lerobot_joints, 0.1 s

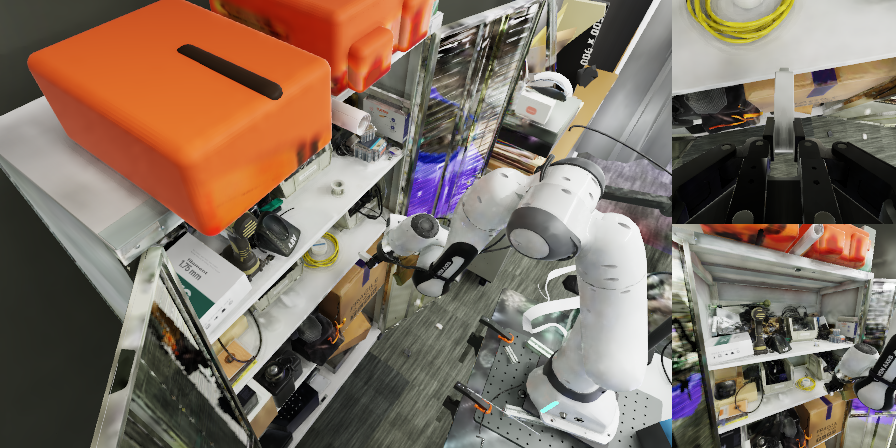R joints 8 26 -19 -136 -21 189 30, 596 -82 92, 43 -12 -90, -26 -96 0, 17. Camera 266 660 1215, 35 -55 -76, -85 -53 0
{"j1.pos": 7.6, "j2.pos": 25.8, "j3.pos": -18.5, "j4.pos": -136.2, "j5.pos": -21.4, "j6.pos": 189.2, "j7.pos": 30.1, "grip.pos": 19}

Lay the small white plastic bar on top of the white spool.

{"j1.pos": 4.2, "j2.pos": 40.5, "j3.pos": -15.8, "j4.pos": -120.9, "j5.pos": -21.8, "j6.pos": 199.4, "j7.pos": 26.3, "grip.pos": 0}
